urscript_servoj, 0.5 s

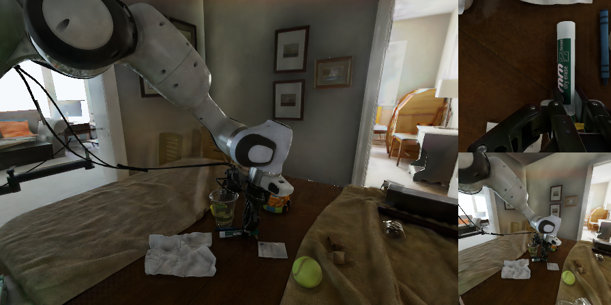R joints -3 44 -5 -92 13 122 26, 631 -41 21, -20 17 -96, 64 77 0, 18. Camera 203 -454 440, 64 72 -27, 75 -66 0
servoj([-0.0486, 0.7745, -0.0788, -1.6000, 0.2227, 2.1245, 0.4577])
rq_move(202)

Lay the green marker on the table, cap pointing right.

servoj([-0.0530, 0.7335, -0.0893, -1.5606, 0.2132, 2.0434, 0.4630])
rq_move(255)
